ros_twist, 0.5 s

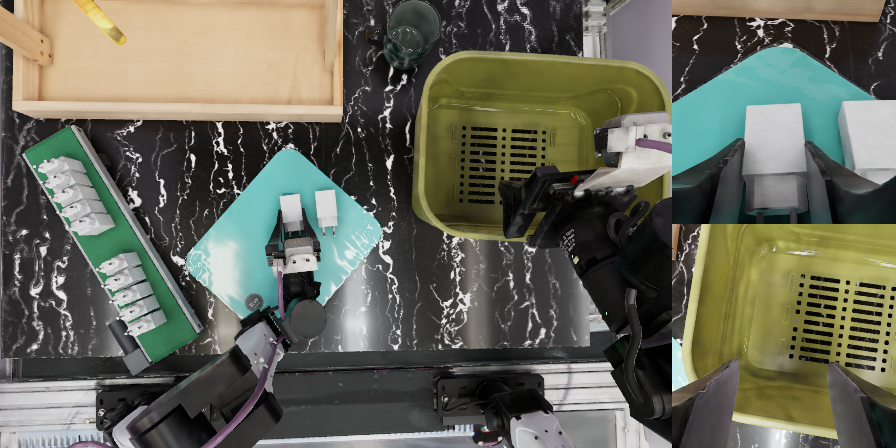R 363 -254 281, 78 6 -62, 8 -100 0, 57. L 341 53 26, 99 8 -9, 8 -100 -2, 37. Camera 313 0 741, 1 -4 -100, -2 -100 4

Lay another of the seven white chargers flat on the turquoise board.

right_twist: {linear: {x: 0.000, y: 0.000, z: 0.000}, angular: {x: 0.00, y: 0.00, z: 0.00}}
right_gripper: {position: 0.056}
left_twist: {linear: {x: -0.003, y: -0.003, z: -0.009}, angular: {x: 0.00, y: 0.00, z: 0.00}}
left_gripper: {position: 0.034}
